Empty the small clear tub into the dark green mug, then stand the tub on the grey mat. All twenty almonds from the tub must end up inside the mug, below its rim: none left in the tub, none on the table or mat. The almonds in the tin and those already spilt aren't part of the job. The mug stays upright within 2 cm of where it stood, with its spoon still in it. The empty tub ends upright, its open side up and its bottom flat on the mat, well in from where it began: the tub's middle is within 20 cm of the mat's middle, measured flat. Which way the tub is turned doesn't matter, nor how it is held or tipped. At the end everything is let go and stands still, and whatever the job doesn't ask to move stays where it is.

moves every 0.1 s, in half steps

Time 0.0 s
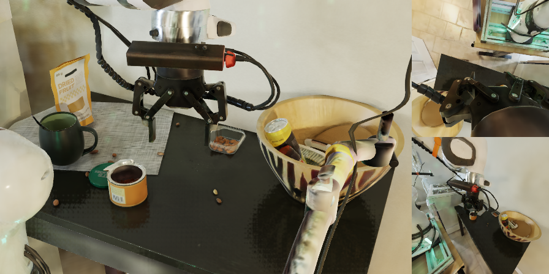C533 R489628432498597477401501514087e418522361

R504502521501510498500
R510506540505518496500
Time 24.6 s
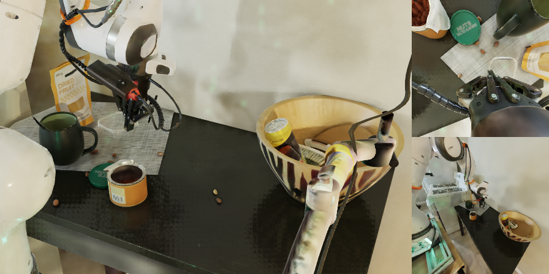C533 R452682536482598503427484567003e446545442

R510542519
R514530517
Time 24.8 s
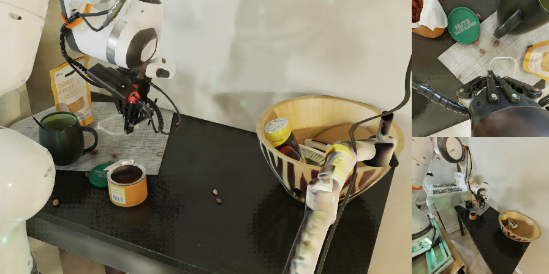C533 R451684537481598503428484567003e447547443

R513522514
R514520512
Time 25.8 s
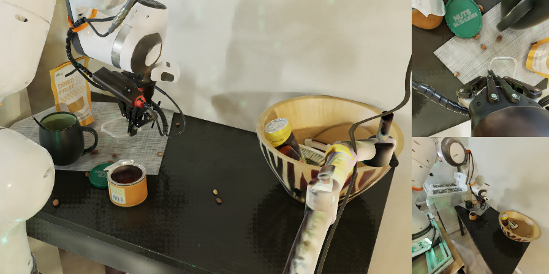C533 R453687539480598504426482565003e449550445

R500498496
R500498496
R500498496
R500498496
R500498496
R500498496
R500498496
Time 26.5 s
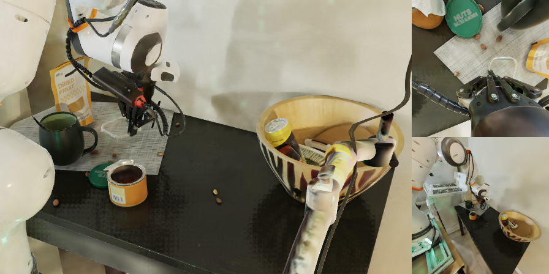C533 R453687539480598504426483565003e449550445

R500498496
R497498496
R497498496
R497498496
R499496497
R501496498
R501496498
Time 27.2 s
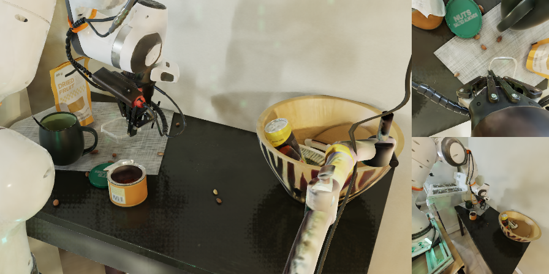C533 R453687539480598504426483565003e449550445

R501496498500500500529
R501498498500500500529
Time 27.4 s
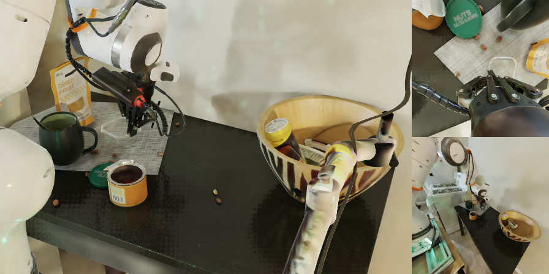C533 R453687539480598504426483565009e449550445

R501498498500500500527
R499500497500500500517
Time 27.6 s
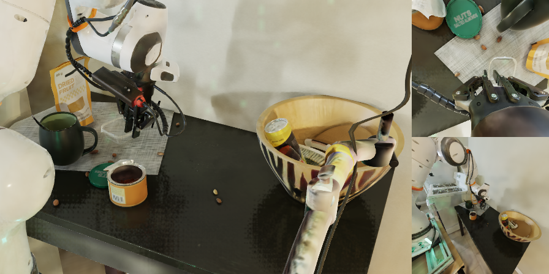C533 R453687538480598504426483565028e449549445

R499500497499500502508
hold
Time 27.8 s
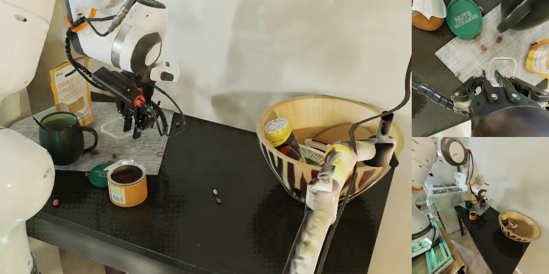C533 R453687538480598504426483565032e449549445

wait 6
R500486500
R502470501
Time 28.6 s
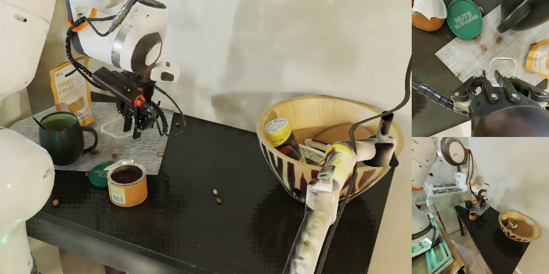C533 R453687538480598503426483565032e449549445

R503430502500500500528
R506396501500500500528
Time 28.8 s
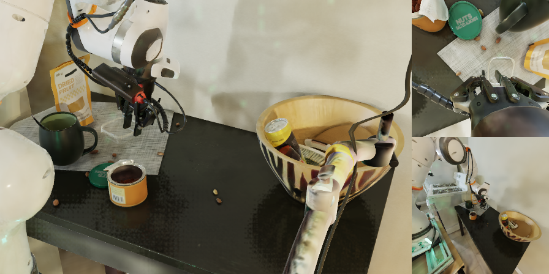C533 R453685538480598503426483565035e449548444

R509370500500500500540
R508356498500502500540
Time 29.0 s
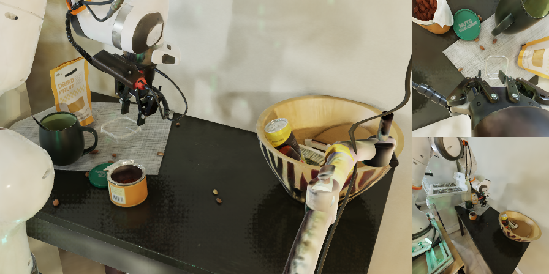C533 R455674538480598503426483565059e447543440

R504394497502502501533
R499438497502502501524
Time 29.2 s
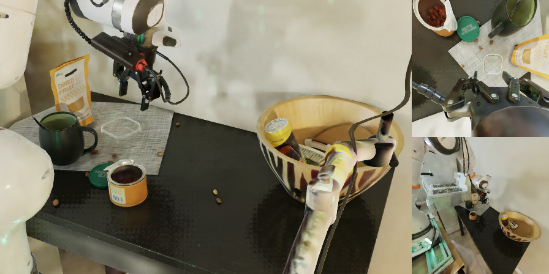C533 R455664539481598503426483565078e445539436

R496480495501502503514
R493504496
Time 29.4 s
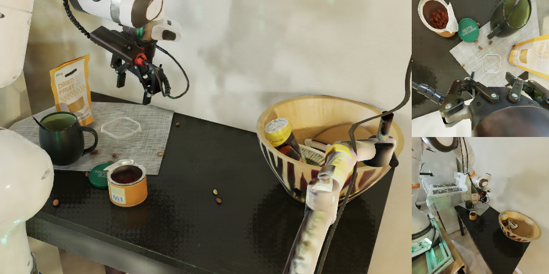C533 R456662538481598504425483565088e445538435

R495510497
R496506503
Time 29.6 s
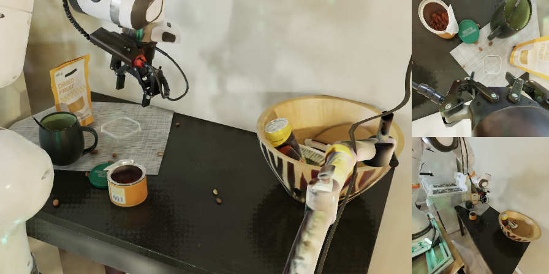C533 R455663537480598503426483565088e445538435

R497504505
R499502506
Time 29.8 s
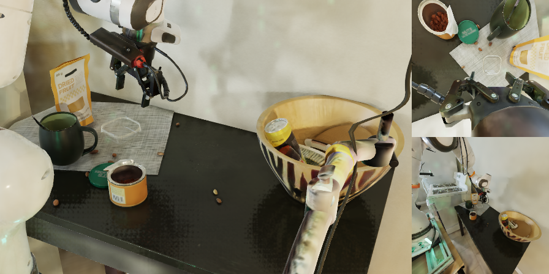C533 R455663537480598503426483565088e445538435

R499502506
R501502507
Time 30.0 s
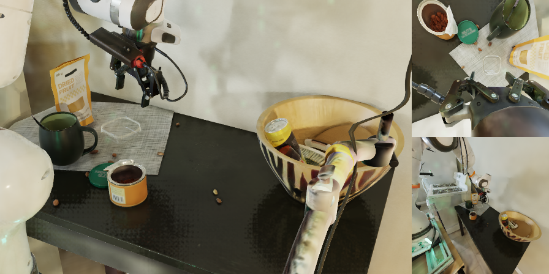C533 R455663537480598503427483566088e445538435

R502502505
R502502505
R502502505
R502502505
R502502505
R502502505
R502500505
R502500505
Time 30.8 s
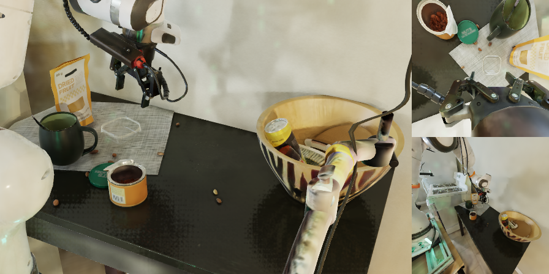C533 R455663537480598503426483565088e445538435

R502500505
hold
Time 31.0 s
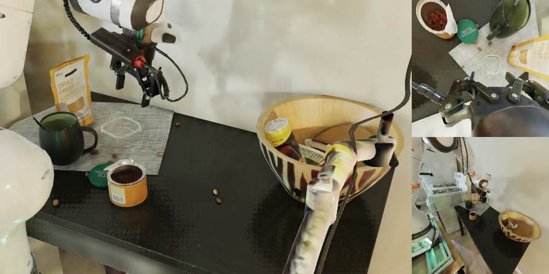C533 R455663538480598504426482565088e445538435

hold
hold
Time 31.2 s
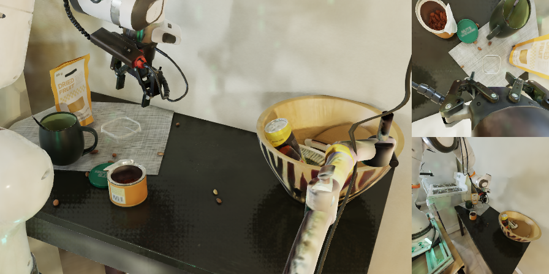C533 R455663538480598504426482565088e445538435

hold
hold
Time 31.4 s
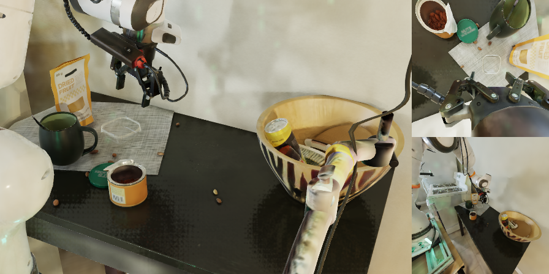C533 R455663538480598504426482565088e445538435

hold
hold
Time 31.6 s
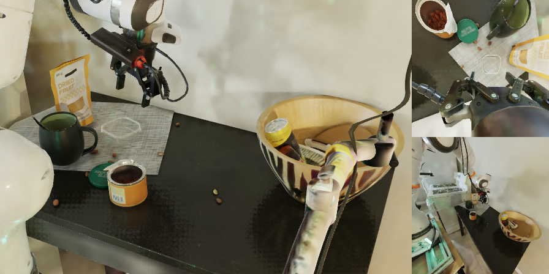C533 R455663538480598504426482565088e445538435

hold
hold
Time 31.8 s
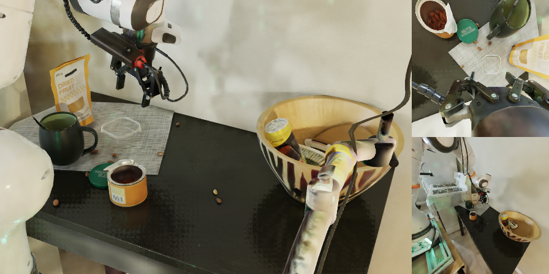C533 R455663538480598504426482565088e445538435

hold
hold
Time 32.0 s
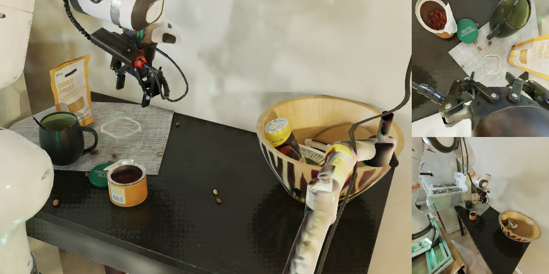C533 R455663538480598504426482565088e445538435

hold
hold
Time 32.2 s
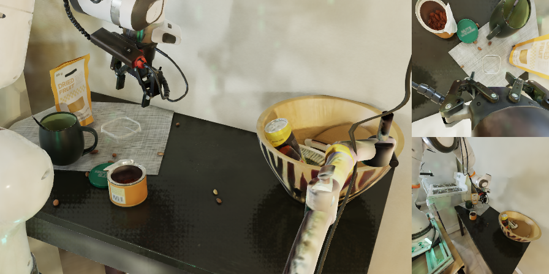C533 R455663538480598504426482565088e445538435

done
